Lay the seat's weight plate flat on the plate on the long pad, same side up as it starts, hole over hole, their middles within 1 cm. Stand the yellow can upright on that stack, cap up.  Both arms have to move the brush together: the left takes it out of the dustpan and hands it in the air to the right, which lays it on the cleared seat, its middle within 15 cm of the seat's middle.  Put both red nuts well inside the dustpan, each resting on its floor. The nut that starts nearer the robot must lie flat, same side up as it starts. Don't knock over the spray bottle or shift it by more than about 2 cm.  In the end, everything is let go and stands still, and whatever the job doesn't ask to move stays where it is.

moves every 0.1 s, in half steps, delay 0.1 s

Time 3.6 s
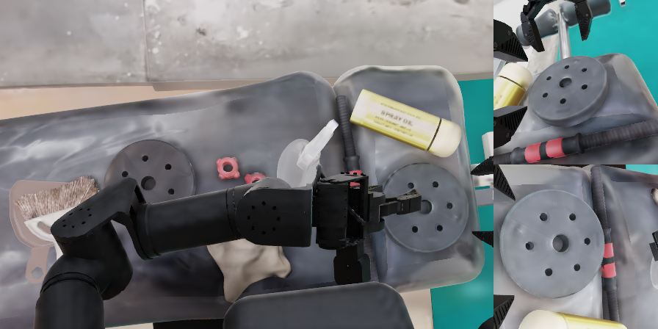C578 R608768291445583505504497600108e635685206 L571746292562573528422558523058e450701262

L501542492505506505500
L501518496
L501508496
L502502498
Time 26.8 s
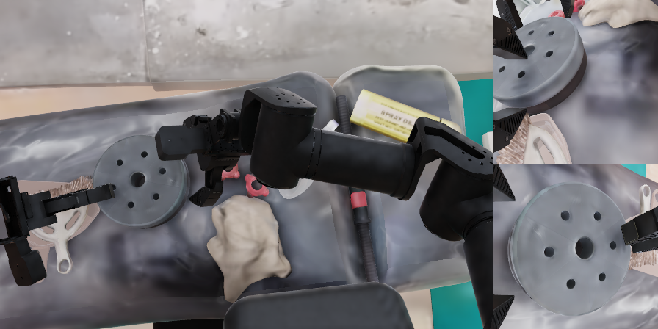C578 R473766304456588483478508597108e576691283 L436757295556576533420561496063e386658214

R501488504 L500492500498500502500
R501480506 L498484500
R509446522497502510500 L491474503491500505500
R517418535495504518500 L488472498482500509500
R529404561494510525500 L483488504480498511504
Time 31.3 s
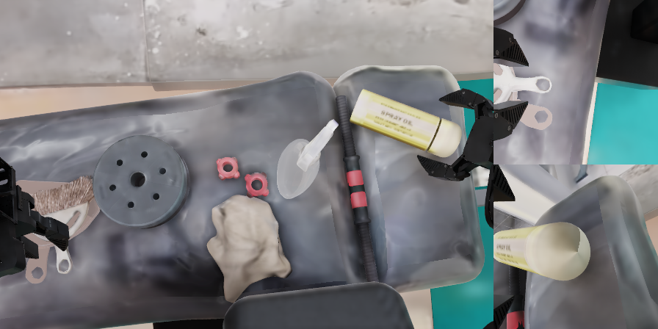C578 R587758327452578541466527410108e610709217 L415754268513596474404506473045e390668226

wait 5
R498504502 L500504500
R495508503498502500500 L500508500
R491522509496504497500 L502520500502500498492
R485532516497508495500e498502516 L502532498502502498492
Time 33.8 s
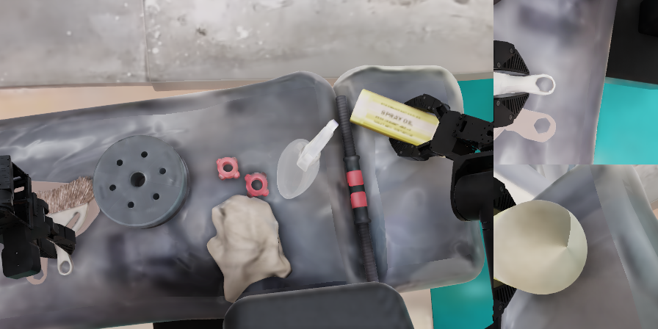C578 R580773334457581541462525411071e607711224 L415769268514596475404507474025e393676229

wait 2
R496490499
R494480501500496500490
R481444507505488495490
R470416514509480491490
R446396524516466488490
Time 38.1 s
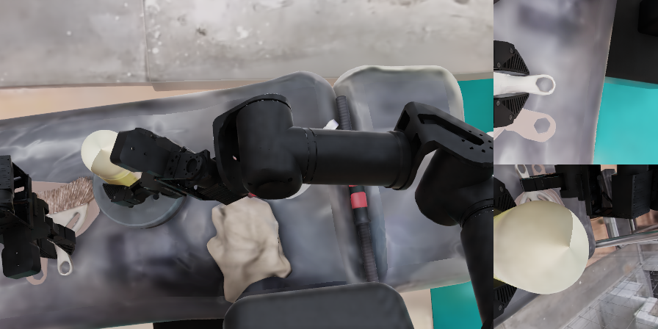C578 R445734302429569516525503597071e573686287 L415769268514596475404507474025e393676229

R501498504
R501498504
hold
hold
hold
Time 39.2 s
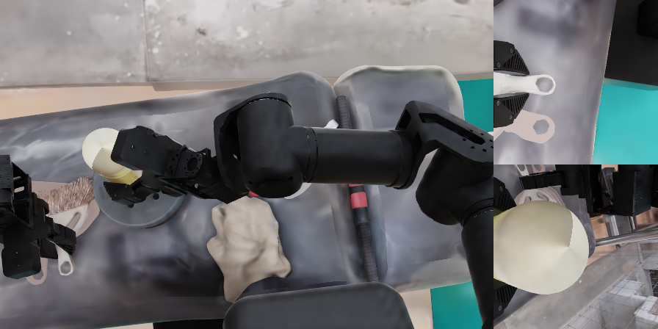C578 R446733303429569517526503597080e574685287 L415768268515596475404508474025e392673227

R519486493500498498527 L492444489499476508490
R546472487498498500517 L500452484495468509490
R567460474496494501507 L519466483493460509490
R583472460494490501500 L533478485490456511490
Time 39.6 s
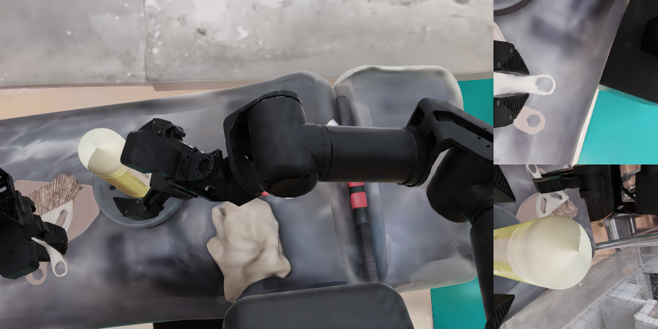C578 R454728299429569513523505597108e582684288 L416758267516596476413502450025e388665221

R589484447492484501500 L539484486490458511490
R591508431486478500500 L550484489489458506490
R590524427484476500500 L554476492487458504490
R588532424482478499470 L560466493487458504490
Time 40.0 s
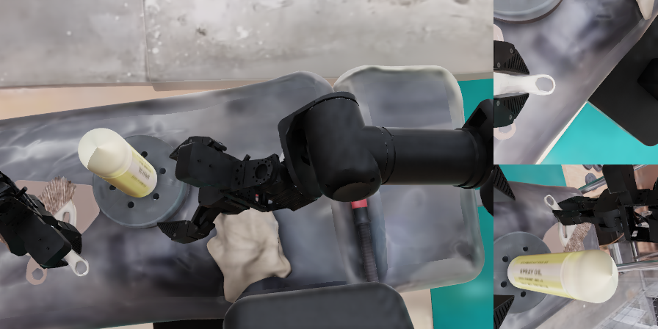C578 R471727285427568496508514599108e599682285 L426754266519595474435492424025e386659217

R589530420482478497470 L565458496488460502490
R581520433484482498460 L569452496488462500490
R571510444488486498464e563494461 L571452499488460500490
R550506465492492499478e541500470 L571458501488460500490
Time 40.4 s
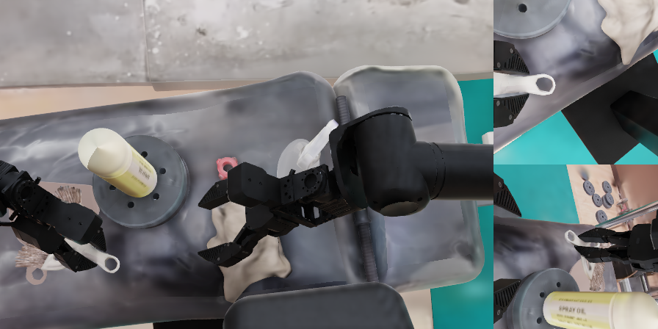C578 R487730271429567478494525597066e613679280 L441745265527592471462483409025e385656216

R527502480494496499489 L571464501490462499490
R513502494 L573472499494464499490
R505502497 L575480499494464501490
L579486498494468501490
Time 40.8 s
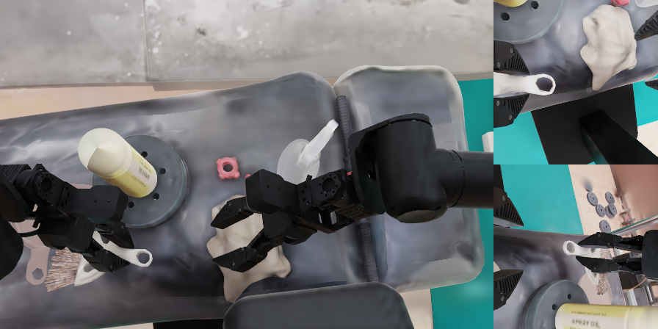C578 R490730268430567475492528596056e618679277 L455739264535590474490476404025e386658218

L583490500496472501490
L581490502498480502490e523578534
L576490505498488502490e533586539
L555492500498494498490
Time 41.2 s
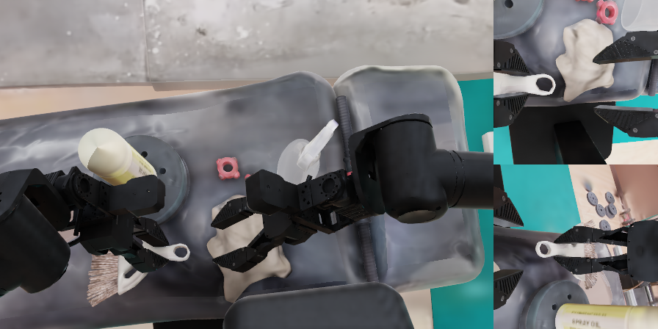C578 R490730268430567475492528596056e618679277 L472738265538590477507472404025e389668223

L530494501
L510498501
L504500501
hold
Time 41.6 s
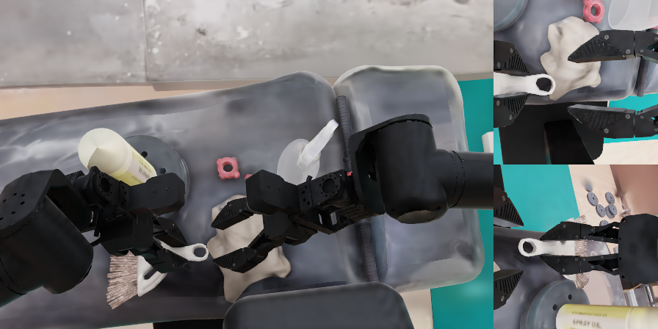C578 R490730268430567475492528596056e618679277 L476737265539589477507472404025e392674226

hold
R498504500502502502500
R496508497
R487518490501502506500
R478524487501502508500
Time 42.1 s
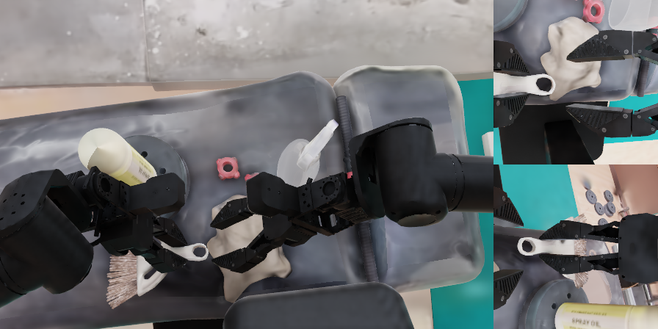C578 R489731269428566477493526596056e618680276 L476737265539589477507473404025e392674226

R477530478
R472530484498500502500
R479520489
R489512490
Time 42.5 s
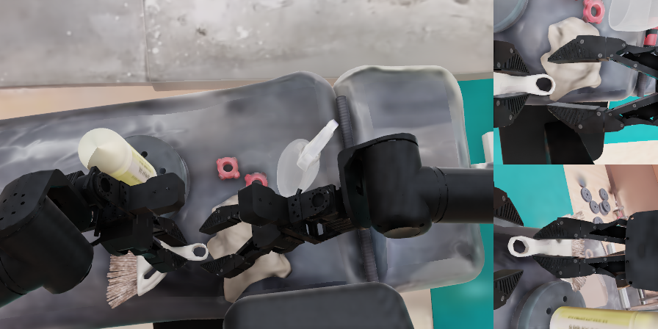C578 R484737266426563478493526596056e616684274 L475737265539589477507473404025e392674226

R494506497500498500460
R496502499500498500460
R498500500500500500460
R498500500500500502471
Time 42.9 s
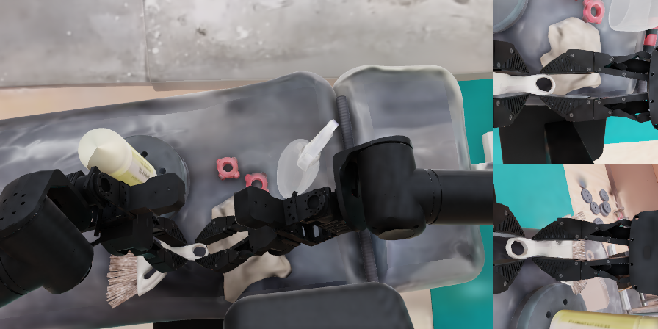C578 R484737265426563477492526596029e615685274 L475737265539589478507473404025e392674226

R498500500500500502472
R500500498500500500472
R500500498500500500472
hold
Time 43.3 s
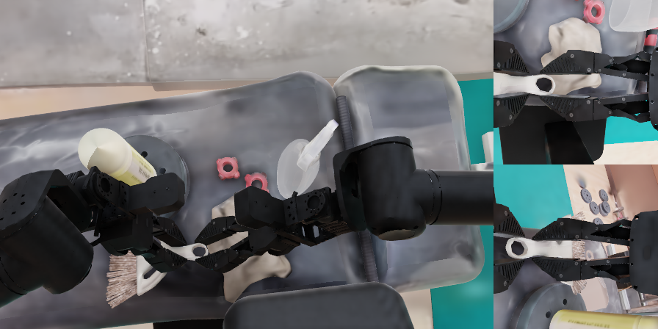C578 R483737265426563477492526596028e615685274 L475737265539589478507473404025e392674226

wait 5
L500494500500498500516
L498490502500498500516
R502500502 L489468508500500500518
R504500503 L480452513500500502510
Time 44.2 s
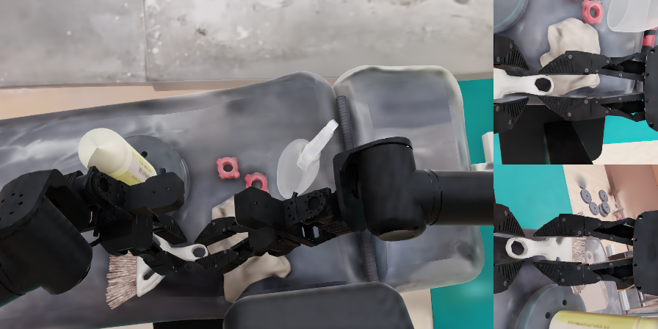C578 R483737265426563477492526596028e616685274 L475734265539589476507472404039e391673227

R526500504 L481450521502498502505
R548500503498500502490 L485458518
R582504506494500501490 L494476515502500500500
R608506508492500501490 L502490514504500501500
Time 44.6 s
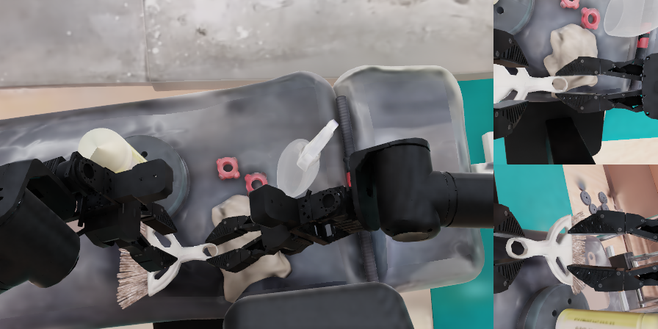C578 R492737265425561475490528596028e624679269 L472726268539589478507473404044e391671229

R620510510494500501490 L512500514504502501500
R622510506491500503490 L520506513506502501500
R620514506491500503490 L530516519508504499500
R620518510492502501490e554434435 L537524526510506500500
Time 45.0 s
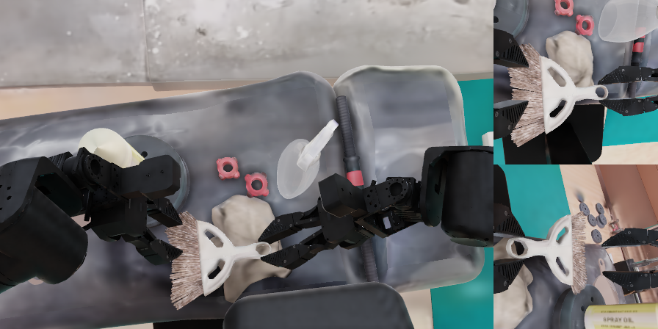C578 R516737267423557470487532594028e640665257 L477727272538590481505478403044e394674233

R624518511492502501490 L551538540512506502500
R625518513492502501490 L561550552516508502500
R629520513492502499490 L559558562515508506509
R629520513494504499490 L552562573515506510509
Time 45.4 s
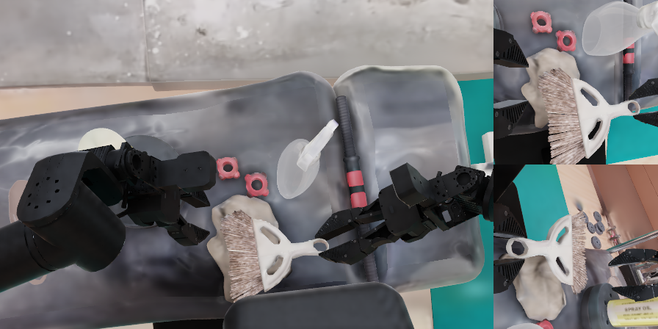C578 R541739268422553466486538592028e648653247 L488737282536593490500490401046e401680243

R631522516496504499490 L536562586514502514516
R631524516496504499490 L522560592511498518512
R626526521498506500490 L509556590507496519513
R624526525500506498490 L500554583505496519508
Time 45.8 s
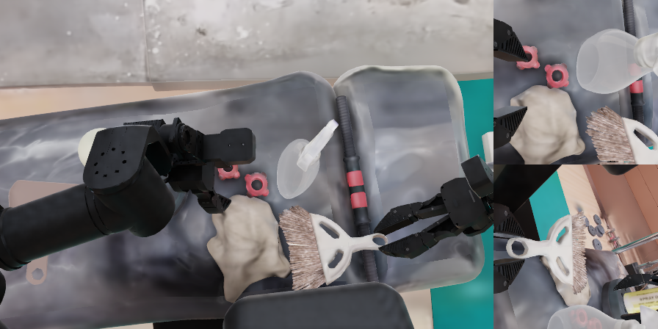C578 R567743272420551467487539591028e650647243 L495748301525597498500498400062e412684256

R621530528505510497490 L494540556504496515500
R620532536509512497490 L494524527501496508500
R615542542515514494490 L496510512
R604550550519518493490 L497504508
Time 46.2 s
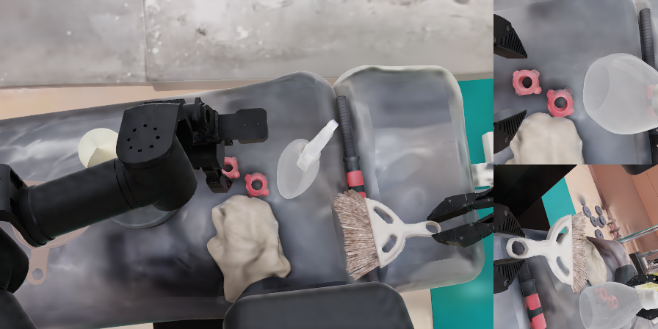C578 R591748279419554477494532595028e650649242 L494754308519598500502499400066e418684262

R583566551524520491490 L497500504
R567580553526520490490 L497500504
R541586537519514493490
R525588524515510494490
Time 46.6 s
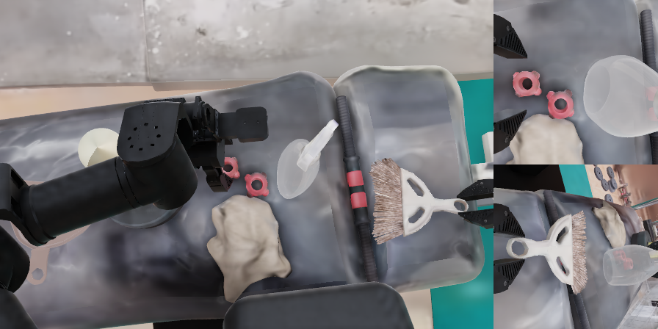C578 R604761289420560496507516598028e648657244 L494754308519598500502500400066e418684262

R508570511509506497490
R504552503e481556495
R502530502e489534492
R500514502
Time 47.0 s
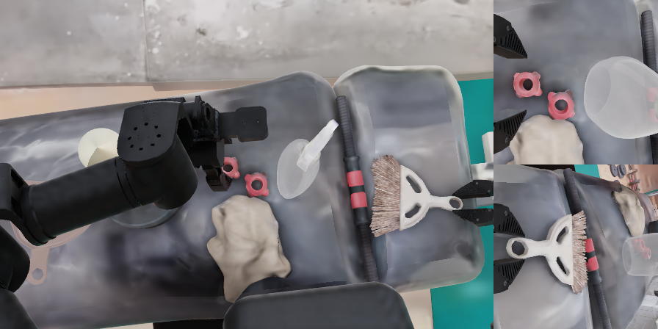C578 R606773292421561502511511599028e644670245 L494754308519598500502500400066e418684262

R502506500
R502504500
hold
hold
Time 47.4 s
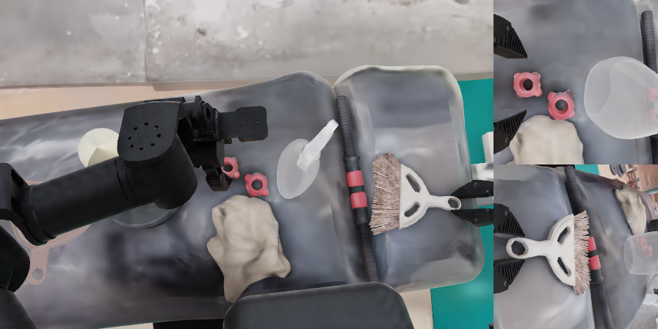C578 R606774292421562502511511599028e643671244 L494754308519598500502500400066e418684262

hold
L500506498
L500512498
R502500500500500498514 L503534496500502502500
R502498500500500498513 L505552495499502504500
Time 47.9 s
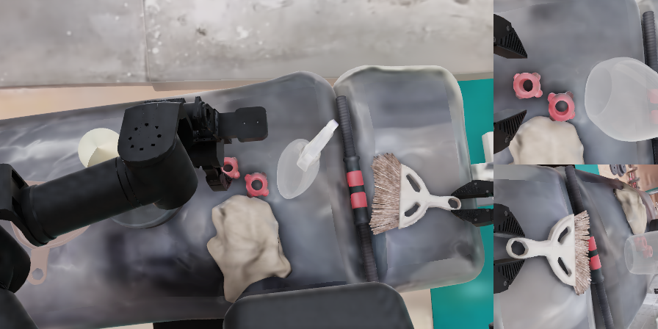C578 R606775292422562502511511599029e643671244 L494757309518598501502501400066e419685261

R504480501500500500532 L503558492
R506466503502500500525 L501554494
R512448502502500500540 L499538496
R514434500500500500532 L501524494
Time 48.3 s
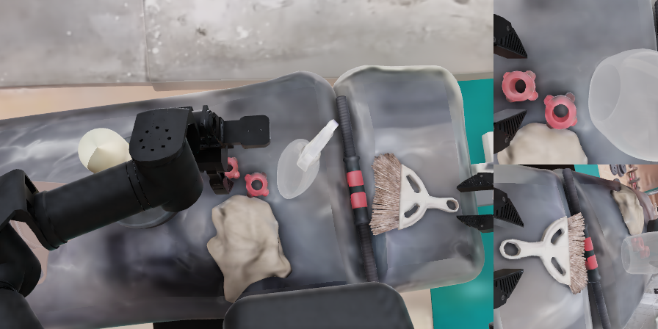C578 R607768292421562502511510599064e646665244 L494767308517599500502500400066e421688260

R516436500500500500540 L503510496
R512442500500500500530 L501504496
R504462501500500500520
R504476503500500498509
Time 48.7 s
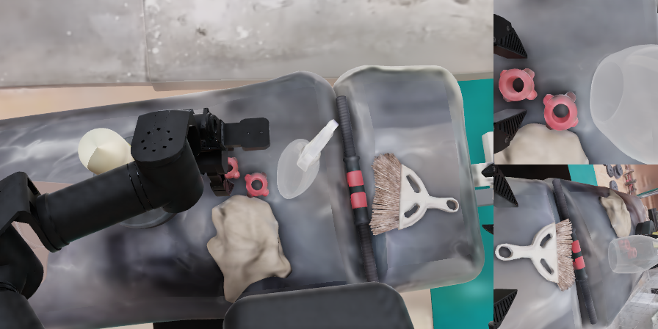C578 R610758291422562502511511599102e648656243 L494768308517599500502500400066e421689260

R500488502 L500502498500500500460
R499494504 L500502498500500500460
L500502498500500500460
L500502498500500500460
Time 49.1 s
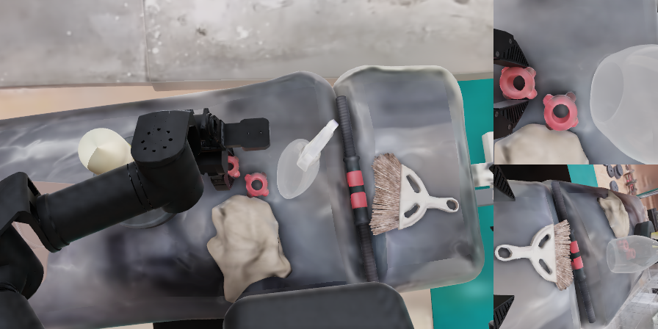C578 R610757291422562502511511599108e649653242 L494768308517599501502500400043e421689260

L500500498500500500460
L500500498500500500460
hold
hold
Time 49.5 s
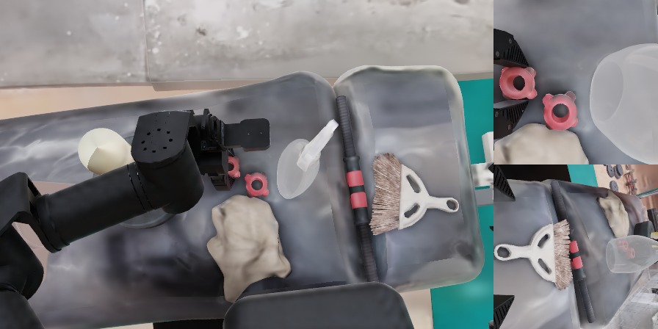C578 R610756292422562502511511599108e649653242 L494768308517599501502500400043e421689260

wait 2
L499490496
L497480493500502500490
L490454474498508500490
L480430459498510502490
L467428434497516504490
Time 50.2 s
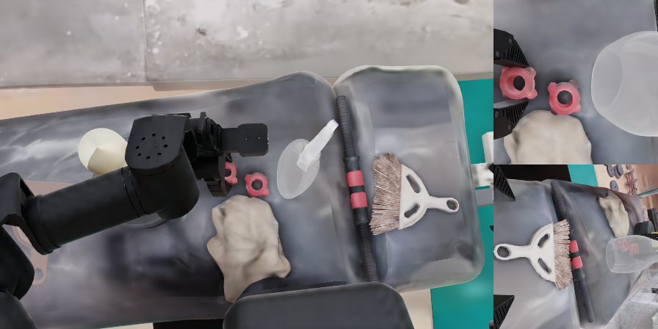C578 R610756292422562502511511599108e649653242 L492760302516599498498498400043e416685258

L460436415497520504490
L448454401495520503490
L444466401493520503490
L429478404493518505490
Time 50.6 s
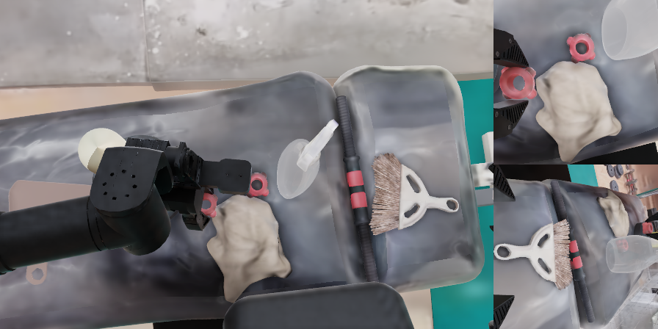C578 R610756292422562502511511599108e649653242 L481751282512599491484493401043e403676250

L418482411495514505490
L401488431497504506490e435456395
L392494451497496506490e442448386
L384504478499484504490
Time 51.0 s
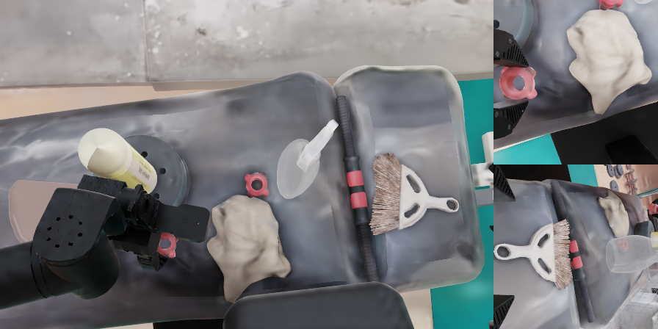C578 R610756292422562502511511599108e649653242 L461749267508599487480489403043e391666232

L382506504504476503490
L376510528504470503490
L377514538506466501490
L377518548508460501490
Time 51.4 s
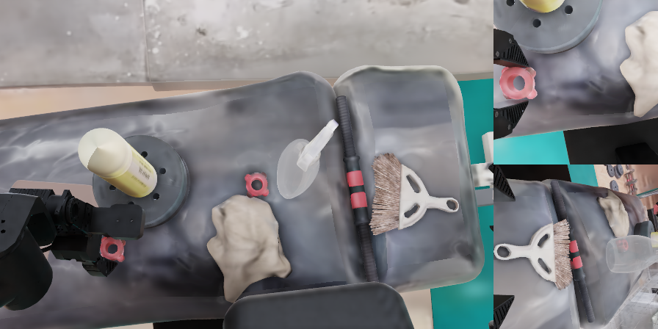C578 R610756292422562502511511599108e649653242 L441751268510599491497491400043e385655216

L377520548508458499490
L383524551510460500490
L385528551510460500490
L402546548509464497490
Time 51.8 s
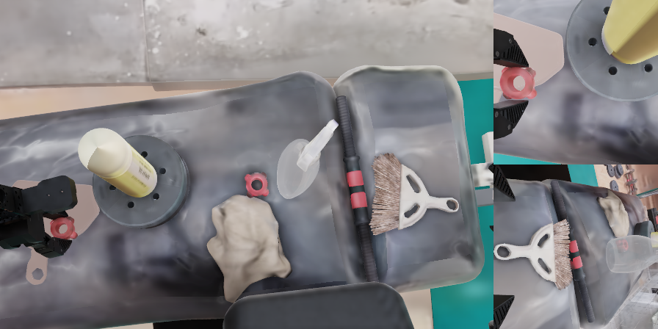C578 R610756292422562502511511599108e649653242 L415757279514599501529497404043e385650211

L402560544506466499490
L435564529504476499490
L457562518504486499490
L483544508500494498490
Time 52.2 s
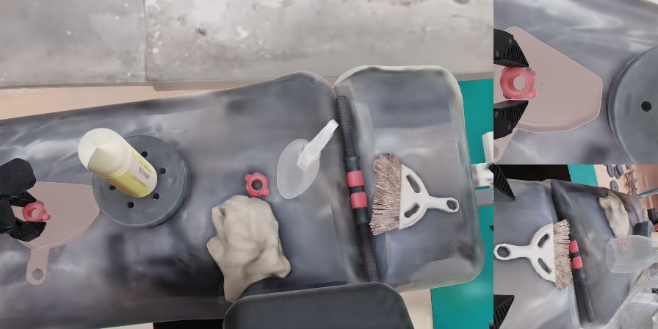C578 R610756292422562502511511599108e649653242 L401769286514599508545501411043e385653213

L491526503
L499508506500500500514
L499502504502500500513
L502492502502500500511
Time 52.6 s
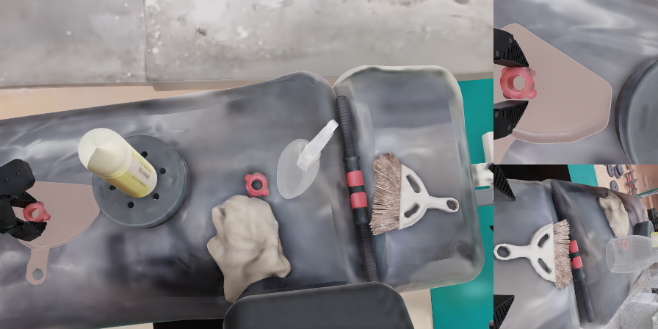C578 R610756292422562502511511599108e649653242 L400772286514599508547500411051e385655215

L506486501500500500505
L525460496502500498500
L544436492
L567432486507502497500
